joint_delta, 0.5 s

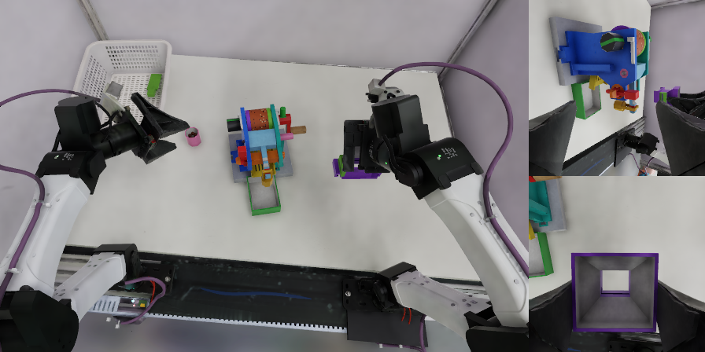R joints 27 63 68 -55 13 16, 253 -210 229, 66 8 -74, 10 -99 -1, 74. L joints 6 54 44 -22 40 -47, 276 204 233, 72 -58 -39, 6 -50 87, 84. Camera -122 -14 829, 46 2 -89, 7 -100 1

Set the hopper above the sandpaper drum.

R636646689434603600459 L500500500500500500501
